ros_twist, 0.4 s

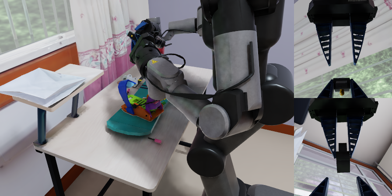R 385 -67 338, -8 98 17, -46 -19 87, 35. L 356 -15 335, 63 -76 17, 47 19 -86, 19. Camera -64 816 601, 35 -79 -50, -91 -41 0

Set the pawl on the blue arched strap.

right_twist: {linear: {x: 0.000, y: 0.017, z: 0.004}, angular: {x: -0.02, y: -0.01, z: 0.01}}
right_gripper: {position: 0.034}
left_twist: {linear: {x: -0.001, y: 0.000, z: -0.001}, angular: {x: 0.01, y: 0.00, z: 0.00}}
left_gripper: {position: 0.000}
